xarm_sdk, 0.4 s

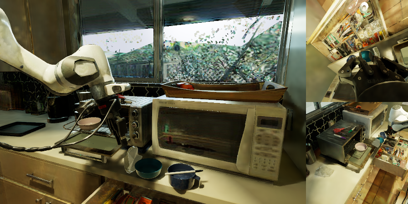R 486 -225 183, 7 -28 -96, 45 86 -22, 36. Camera 32 -610 437, 86 48 -18, 49 -87 -1
arm.set_servo_cartesian([486.3, -225.2, 182.8, -167.2, 11.0, 154.8])
arm.set_gripper_position(348)

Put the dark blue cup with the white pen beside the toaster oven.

arm.set_servo_cartesian([599.2, -320.0, 147.8, -171.8, 11.4, 139.6])
arm.set_gripper_position(346)
